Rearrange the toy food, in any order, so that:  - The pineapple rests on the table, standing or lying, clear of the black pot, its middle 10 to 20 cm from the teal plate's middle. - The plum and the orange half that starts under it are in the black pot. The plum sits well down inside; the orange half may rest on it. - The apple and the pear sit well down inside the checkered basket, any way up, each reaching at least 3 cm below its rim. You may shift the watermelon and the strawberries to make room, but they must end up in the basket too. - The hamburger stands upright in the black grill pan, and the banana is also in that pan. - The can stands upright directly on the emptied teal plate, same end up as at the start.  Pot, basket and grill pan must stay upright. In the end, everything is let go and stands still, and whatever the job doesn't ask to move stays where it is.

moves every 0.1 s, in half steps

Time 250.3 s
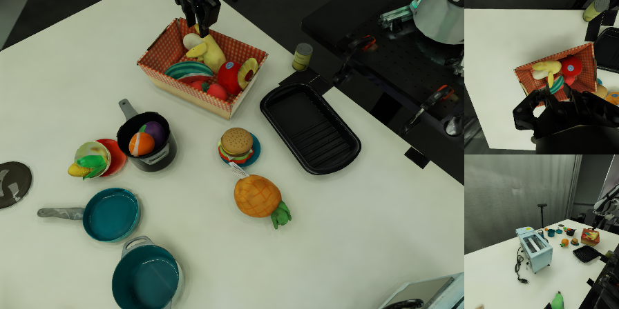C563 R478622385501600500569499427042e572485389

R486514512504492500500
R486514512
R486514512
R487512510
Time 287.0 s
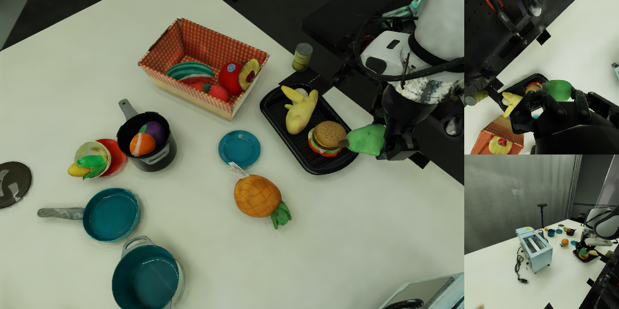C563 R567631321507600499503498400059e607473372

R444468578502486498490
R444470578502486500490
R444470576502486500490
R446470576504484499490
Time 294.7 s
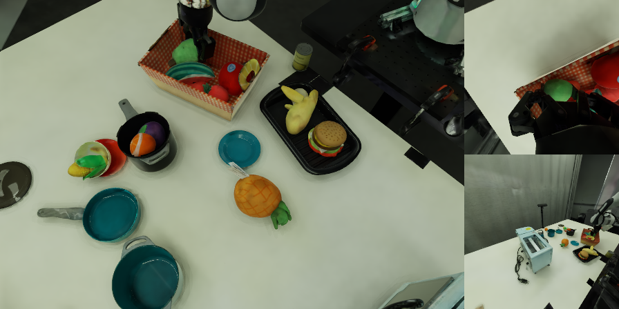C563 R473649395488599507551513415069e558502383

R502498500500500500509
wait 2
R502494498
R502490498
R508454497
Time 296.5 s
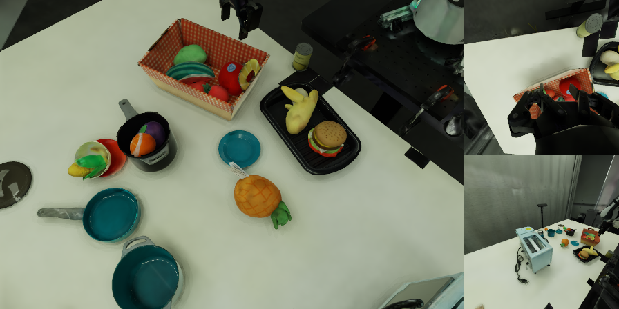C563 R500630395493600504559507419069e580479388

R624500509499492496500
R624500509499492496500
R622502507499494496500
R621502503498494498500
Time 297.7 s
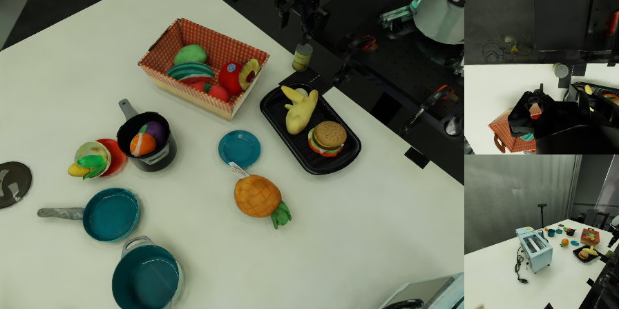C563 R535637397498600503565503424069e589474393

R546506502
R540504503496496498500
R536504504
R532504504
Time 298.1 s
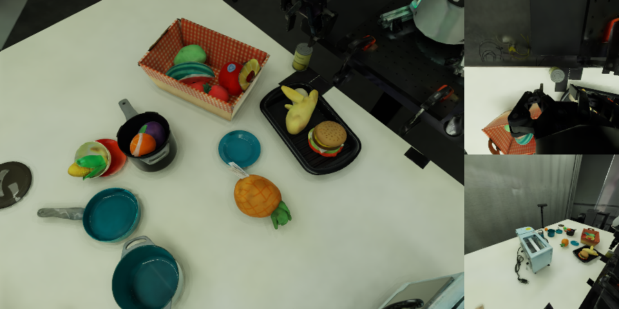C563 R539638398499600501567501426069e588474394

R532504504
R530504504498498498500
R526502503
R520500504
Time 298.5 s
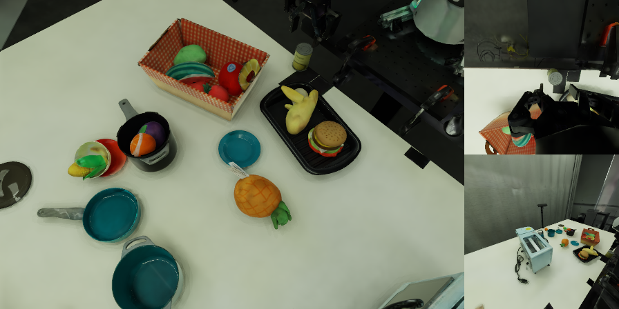C563 R541639398500600500568500426069e588474394

R516500504
R516500504
R516500502
R516498504
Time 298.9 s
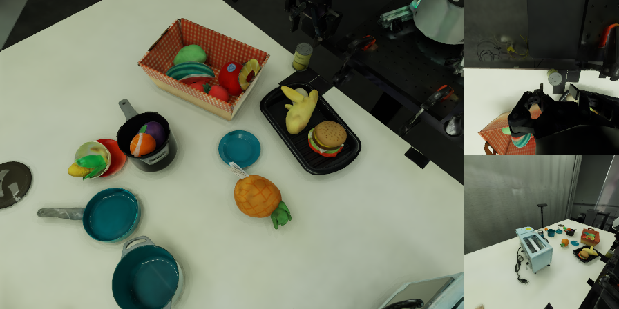C563 R542639398500600500568500426069e588474395

R512498503
R508498501
R504496500
R500496500
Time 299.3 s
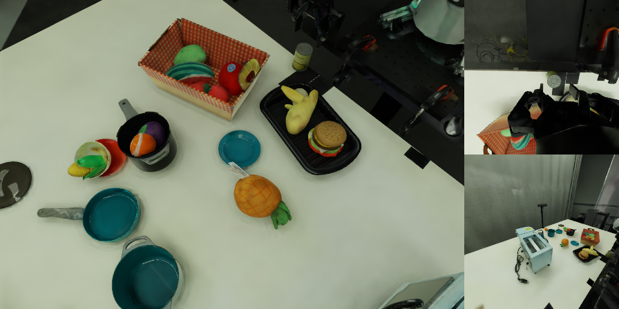C563 R543639398501600501568500426069e588474395

R500494498
R498496498
R500496498
hold
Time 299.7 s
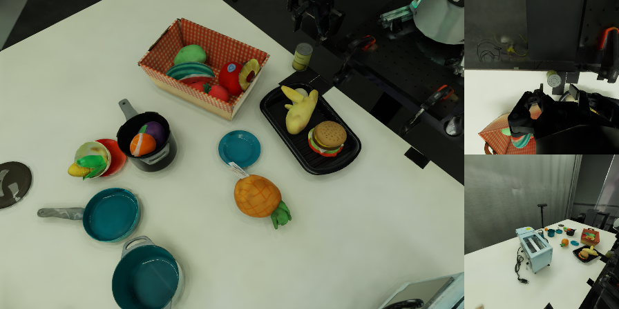C563 R543639398500600500568500426069e588473395

hold
hold
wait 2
R502520498
R502540498
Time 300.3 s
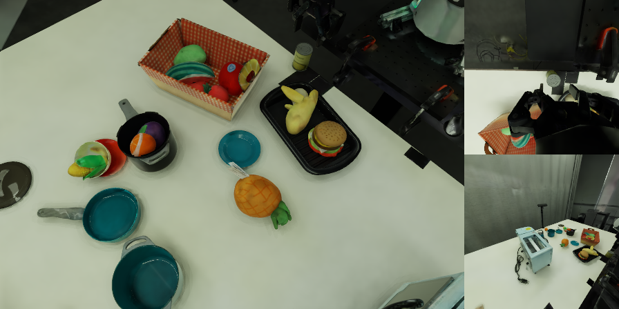C563 R544639398500600500567500426069e588474395

R502558500
R500570504
R497574506
R492570501
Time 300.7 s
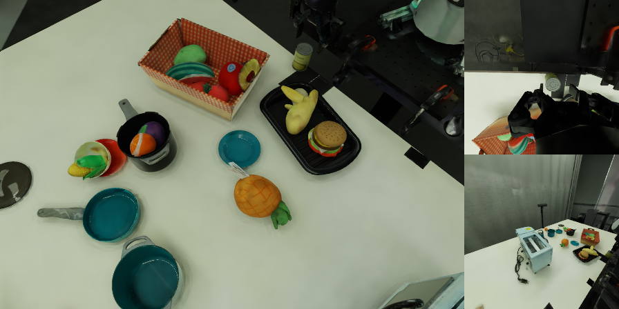C563 R545644398500600500568500426069e581477397

R490562501
R488554499
R488548499
R490544497
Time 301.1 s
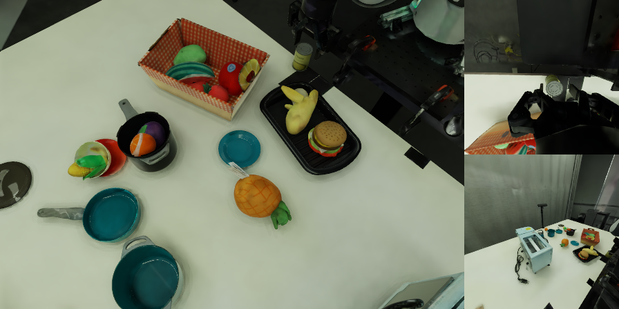C563 R545650398500600500567500426069e574482399

R490542497
R490540499
R490534499
R492528499
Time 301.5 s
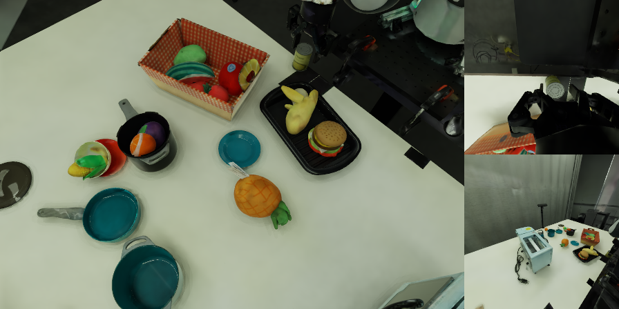C563 R545652398500600500567500426069e571484399

R492524499
R492520499
R492520499
R492518499
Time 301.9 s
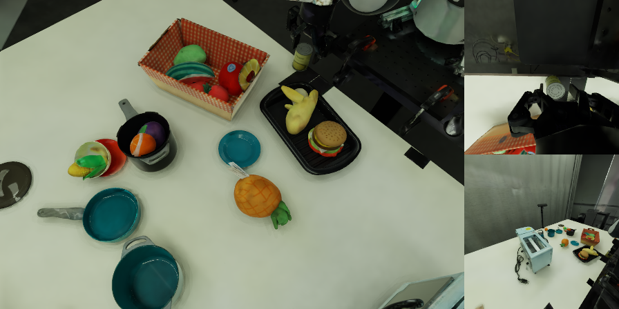C563 R545653398500600500567500426069e570485400

R494516499502498500460
R496512500502498500460
R498506500502500500460
R498502500500500500460
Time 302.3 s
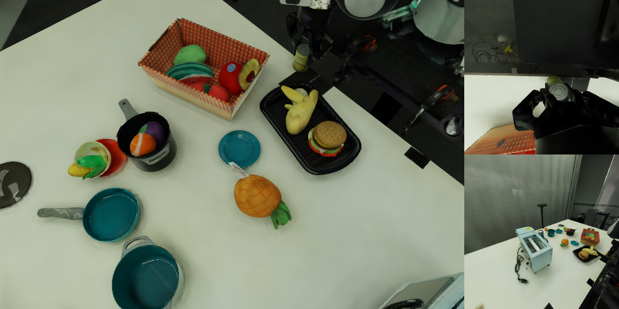C563 R544655398500600501568500426044e568487400

R500498500500500500460
R500498500500500500460
R500498500500500500460
R500490500500500500460
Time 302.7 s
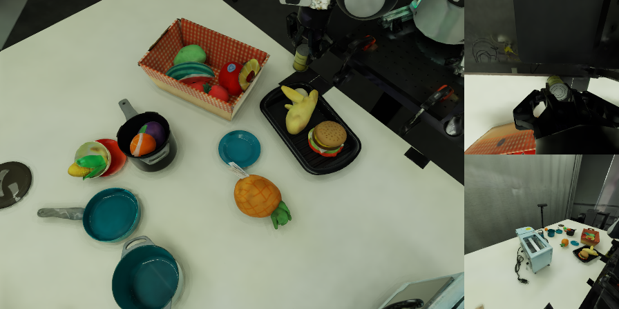C563 R544655398500600501568500426042e569486399

R500482500
R497438496500494500490
R493394489500490500490
R481360461500484500490
R473338428498478500490
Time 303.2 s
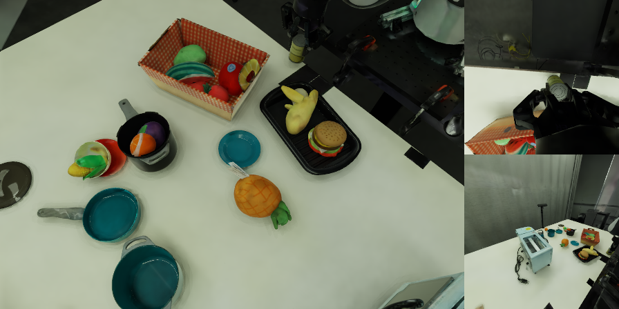C563 R539646399499600504573503431042e577480394

R491370424494486499490e666412494
R500394415492492497490e631436520
R504418420493494495490
R495436423495496495490
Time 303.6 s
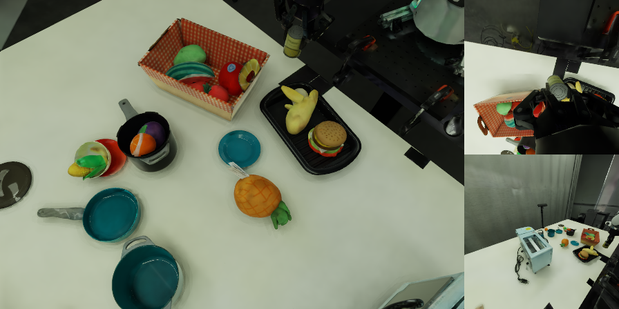C563 R533632387497600502579504438042e594472391

R485444422497496494490
R476452418497496494490
R468456415499496494490
R464462415499496494490
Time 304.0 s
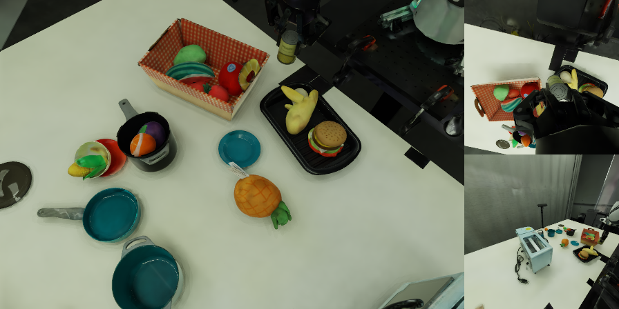C563 R528626376497600501582503443042e597470391

R464466413499496494490
R464470413501496494490
R464474413501496494490
R462478413503496494490
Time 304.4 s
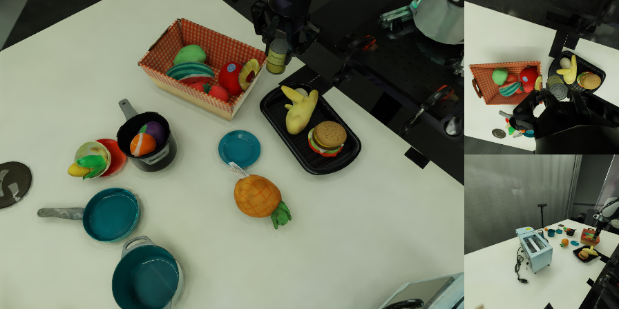C563 R520621364497600500585503447042e597471388

R462480413503496494490
R461484411503494492490
R459488410503494492490
R457498410503494492490
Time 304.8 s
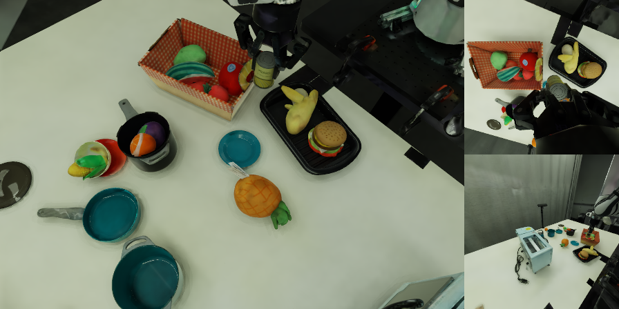C563 R513618352496600500588503453042e593473383

R457506410501492492490
R460526413501490492490
R462540417501488492490
R467558427501486492490
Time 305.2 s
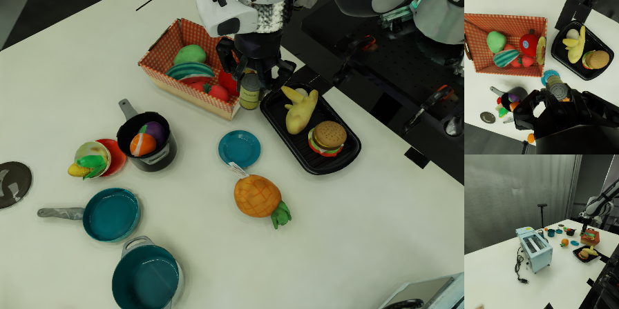C563 R506621340497600501591503458042e588479376

R472572436501486492490
R478584451501486494490
R483590462499486494490
R485588472499488496490
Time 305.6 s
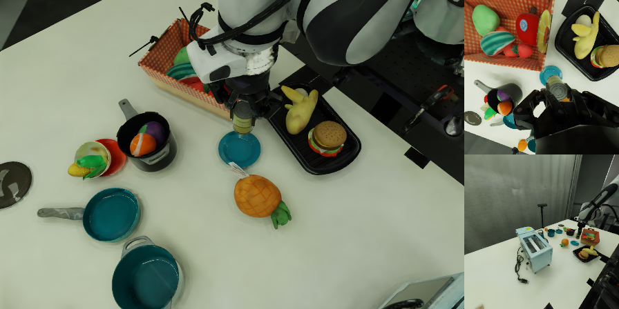C563 R504634334499600502594502466042e580487368

R488582480496490498490
R490570485496494500490
R494558487
R496534487496498498490
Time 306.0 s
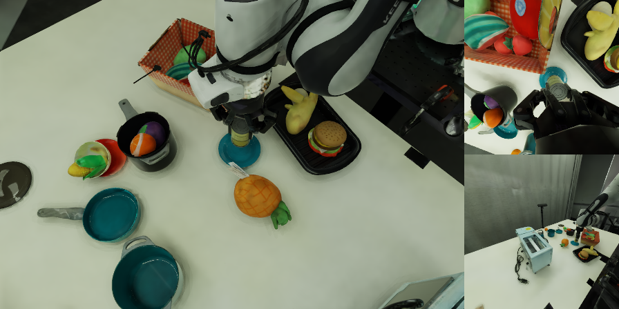C563 R503646334499600503595502470042e574495364

R496526485
R496518485
R496518485
R497516488
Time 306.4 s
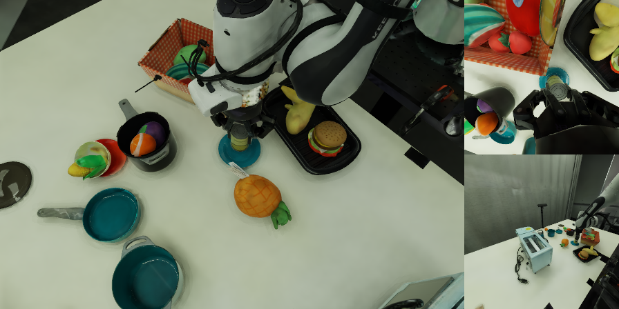C563 R502650334499600503596502471042e572498363

R499516488
R499514488
R499514488
R499512488
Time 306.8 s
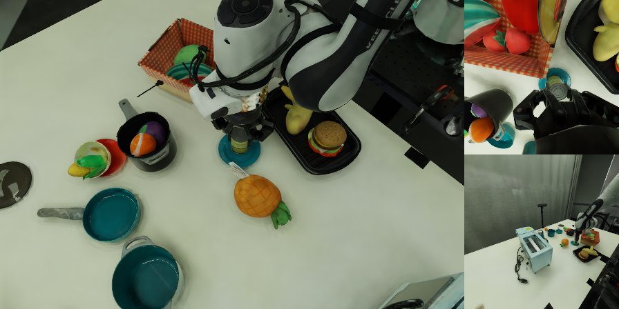C563 R503653334499600503596502471042e570500362

R497506488
R497500488
R499498488
R499498488
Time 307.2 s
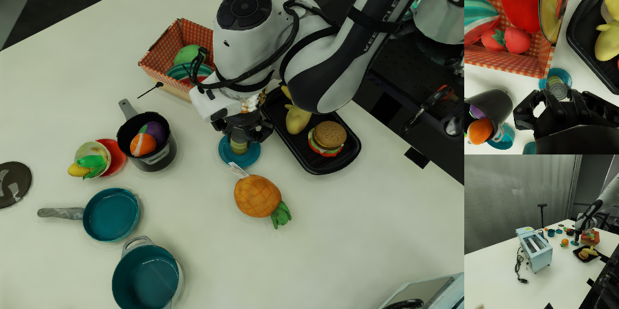C563 R502654333499600502596501471042e570501362

R501498488
R501498490
R501498492
R500498496
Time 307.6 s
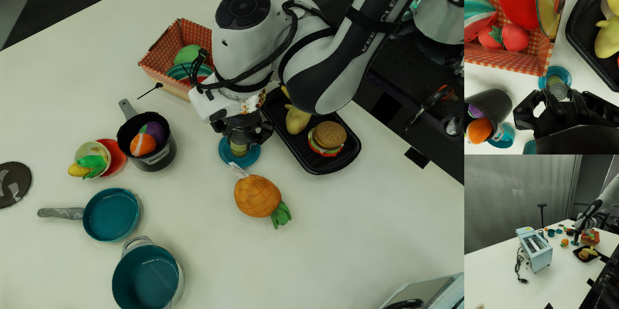C563 R502654332500600501595501470042e569501362

hold
hold
hold
R500496502500500500527
R500496502500500500527
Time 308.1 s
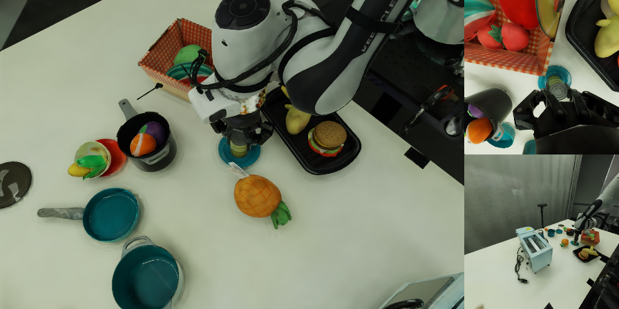C563 R502654332500600501595500470046e569501362

R500494502500500500527
R502494500500500500519
R502492500500500500509
R502492500
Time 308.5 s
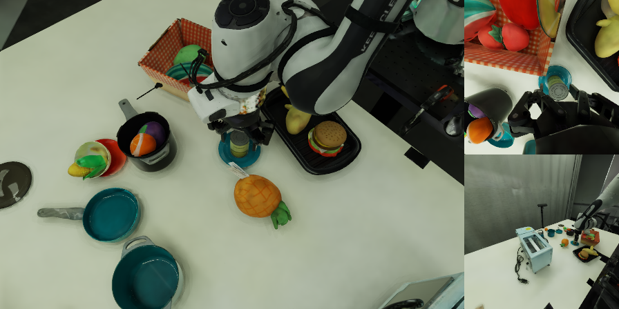C563 R502654332500600501595501470069e570501362

R502454500500500500520
R502414500500500500520
R504368502500500500519
R511332507502500498510
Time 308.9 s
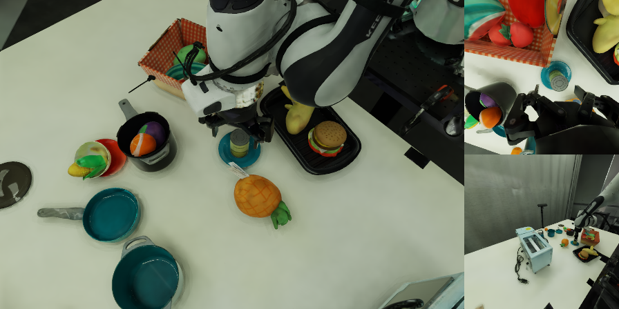C563 R499646330498600499595501470088e572496365

R520314517
R530358520506500497500
R536362522506502497500
R536414522506504497500
